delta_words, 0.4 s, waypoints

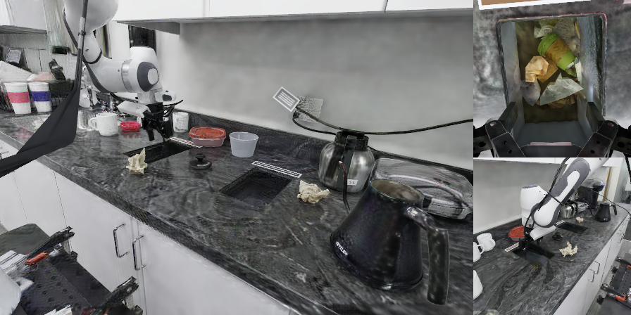R -284 307 883, 7 99 12, 81 1 -58, 88. Camera 335, 3 36 93, 100 -7 0

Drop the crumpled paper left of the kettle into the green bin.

R left 2 up 62 near 100 tipnear 4 ccw 25 tipleft 1 close 1
